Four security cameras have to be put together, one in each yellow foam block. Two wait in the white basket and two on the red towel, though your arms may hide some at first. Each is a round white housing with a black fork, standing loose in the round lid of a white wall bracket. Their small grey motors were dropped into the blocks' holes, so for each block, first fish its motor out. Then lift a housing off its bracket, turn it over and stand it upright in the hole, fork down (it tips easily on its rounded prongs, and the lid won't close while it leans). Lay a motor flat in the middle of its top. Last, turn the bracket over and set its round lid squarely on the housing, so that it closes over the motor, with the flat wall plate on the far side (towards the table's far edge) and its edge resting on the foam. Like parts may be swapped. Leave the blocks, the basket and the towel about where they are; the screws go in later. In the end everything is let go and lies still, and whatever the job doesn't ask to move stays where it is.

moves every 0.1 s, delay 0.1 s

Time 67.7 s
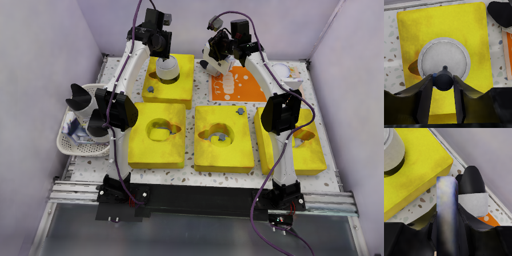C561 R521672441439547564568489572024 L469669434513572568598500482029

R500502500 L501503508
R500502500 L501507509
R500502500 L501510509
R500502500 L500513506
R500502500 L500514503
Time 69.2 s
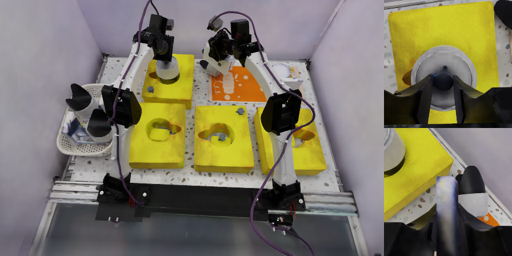C561 R521672441439547564568489572024 L470679439512574566598500482029

R500502500 L500495498
L500496498
L500497498
L499497497
L499497497
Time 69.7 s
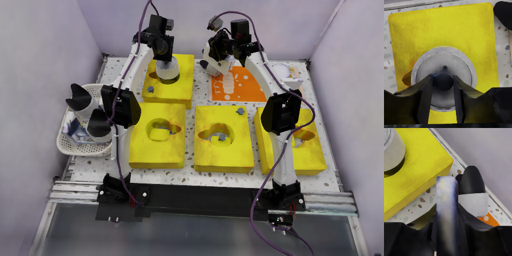C561 R521672441439547564568489572024 L470679440513573567598500482029

L499498497
L499498497
L499497497
L500498497
L500498497
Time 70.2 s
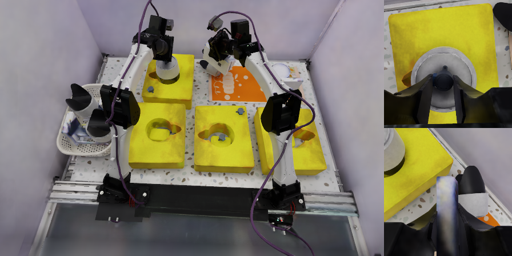C561 R521672441439547564568489572024 L470679440513572568598499482029

L500498498
L500498498
L500498499
L500498499
L500498499
L500498499
L499498499
L499498499
L499498499
L500498499
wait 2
R505497500498503502490 L500498499500500500514
R509492500496505504490 L500499500501500500510
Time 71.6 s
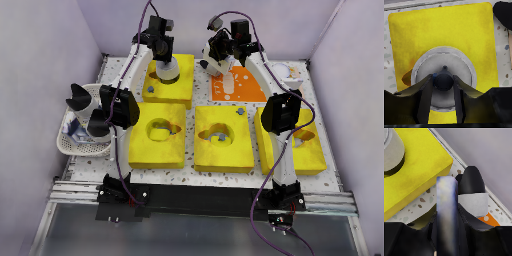C561 R521672441439547564568489572024 L470679439513572568598499482029

R517483499493509507490 L500498500501500500509
R525474499490513511490
R531467499488518514490 L501494502
R532462499488521516490 L501491502503501499500
R524465494486523516490 L501485501504501499500
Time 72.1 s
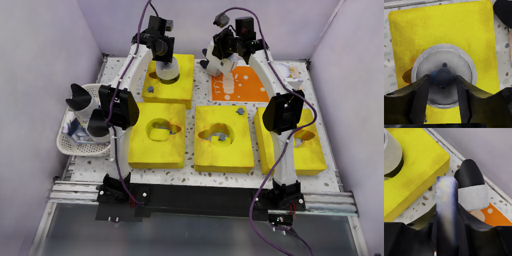C561 R526669441442548566575501566024 L470679438513573567598499482038

R515465489486524516490 L501480501505501499500
R508462485487525516490 L501473499506500499500
R506461484488526516490 L501468498507500498500
R506461483488526516490 L501465497508501498500
R503461482488526516490 L502461496509501498500
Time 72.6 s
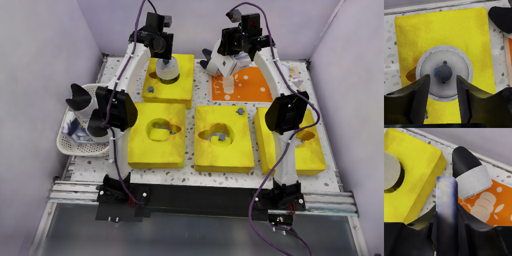C561 R531667439453553570588524541024 L470672437514569571598499482038

R506464483489526517490 L506458491510500498500
R511467485488526517490 L510458487512499498500
R517471486488525516490 L514460483513498498500
R521475488488524516490 L521461481515497497500
R519478490491520513490 L522468488514497497500
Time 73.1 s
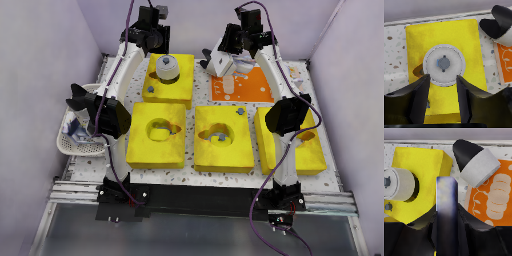C561 R531662435461557573589544513024 L470657431515561578598499482038

R519477491492520514490 L522470488516496496500
R522476492492520514490 L520472488517494496500
R521477493493518513490 L516480490514494497500
R519482492491519513490 L519473487517494495506
R515485492490519514490 L519468486520494494506
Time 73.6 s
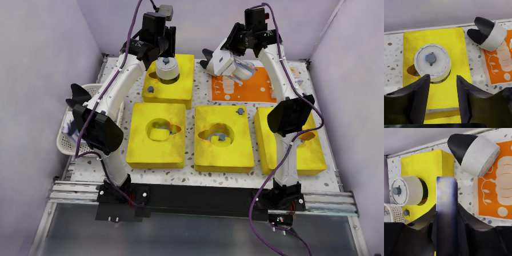C561 R535661433466560572582556492024 L477646421515548587599499483039

R512484492492517513490 L516476487517494495505
R507483492492517514490 L518472484519494494500
R503482491492517515490 L519470483520494493500
R503482491492516514490 L516478485518494494500
R496482489492516515490 L518477482519494493505
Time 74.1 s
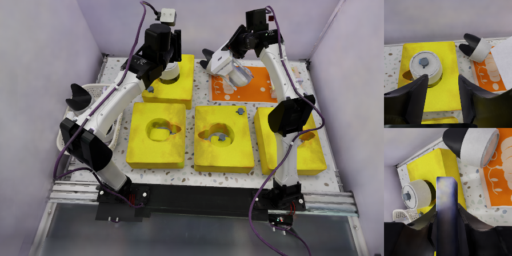C561 R535662432468564570571565473024 L482638411515530594599497486044

R490481487491516516490 L519475480521493492505
R488481488492514515490 L517480482518494493500
R481481485491515517490 L521482478519494492500
R474480484490515519490 L521483477521493492500
R480480486493513516490 L516490484516493494500
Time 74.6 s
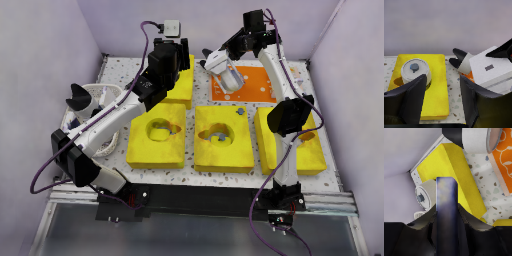C561 R531662430468567567554571455024 L489631399513508599599491488048

R479480486491514517490 L518494486516493494505
R478481486490515518490 L517496488516493493505
R477482486489515518490 L520506486516493493500
R475482485489514518490 L525511485515494493500
R480483487491512515490 L524513491514493492500
